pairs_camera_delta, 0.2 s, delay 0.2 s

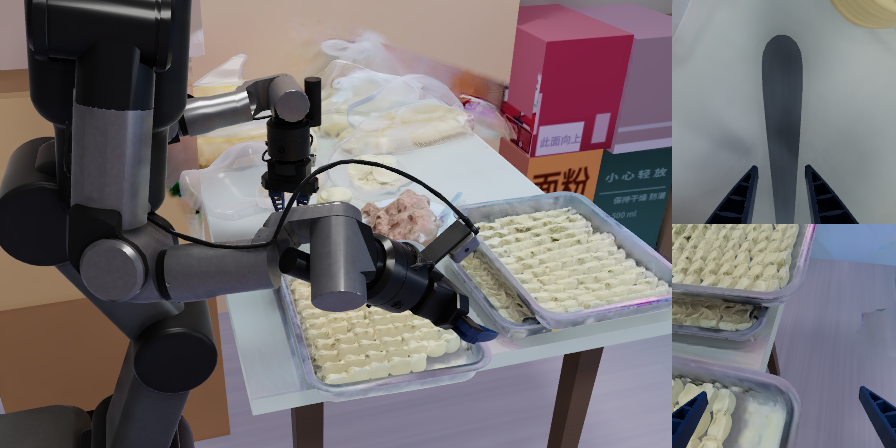R 191 129 1016, 69 32 65, 48 48 -74, 101. L -98 -8 1517, -1 87 49, 96 14 -23, 30. Camera 769, 0 -87 -50

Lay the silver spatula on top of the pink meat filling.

L: position x=+2 y=+1 z=+4 rotation rx=+0.5 ry=+0.4 rz=+0.1
